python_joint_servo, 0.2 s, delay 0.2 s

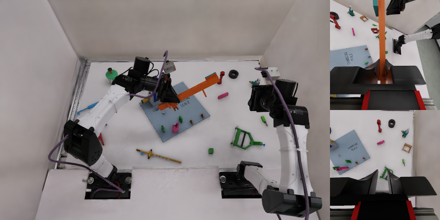R joints -8 56 70 -54 -7 -5, 260 -323 267, 76 2 -65, 2 -100 -1, 27. L joints -28 91 84 -30 60 6, 271 -6 285, -7 -95 -30, -90 -7 44, 16. Camera -169 41 950, 50 1 -87, -1 -100 -1
right.servo_j([-0.140, 0.976, 1.220, -0.945, -0.127, -0.096])
right.gripper.move(0.027)
left.servo_j([-0.495, 1.596, 1.471, -0.524, 1.055, 0.108])
left.gripper.move(0.016)

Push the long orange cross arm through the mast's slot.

left.servo_j([-0.573, 1.556, 1.387, -0.393, 0.929, 0.474])
left.gripper.move(0.000)
